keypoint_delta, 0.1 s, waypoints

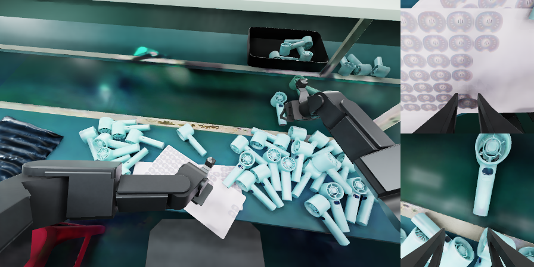R 340 557 401, -17 92 36, 98 12 15, 54. L -20 623 127, 0 100 -3, 82 -1 -57, 26. Base. Camera 657, 0 87 50, 100 0 0

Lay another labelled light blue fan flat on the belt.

R494496486504500501495499500 L501490499497502510505500505 B500500500
